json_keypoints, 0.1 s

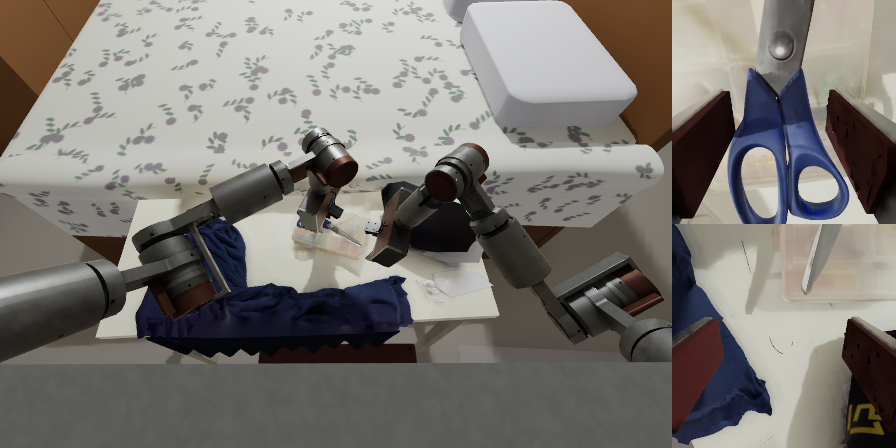R 421 -92 119, 9 29 -95, 96 -29 1, 61. L 518 39 73, 0 0 -100, -92 39 0, 43. Base. Head 0 60. Camera 66 0 827, 51 0 -86, 0 -100 0
{"right": {"points": [409.4, -126.8, 233.3, 382.1, -80.5, 118.6, 459.3, -104.4, 119.1]}, "left": {"points": [518.5, 38.1, 192.6, 489.5, 50.9, 72.7, 547.4, 26.3, 72.6]}, "base": [0.0, 0.0, 0.000], "head": [0.000, 1.050]}

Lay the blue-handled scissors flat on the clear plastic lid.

{"right": {"points": [409.5, -126.7, 233.3, 382.7, -80.7, 118.7, 458.7, -104.2, 119.1]}, "left": {"points": [522.9, 32.9, 191.9, 513.6, 37.2, 71.9, 532.0, 29.4, 71.9]}, "base": [0.0, 0.1, -0.001], "head": [0.000, 1.047]}
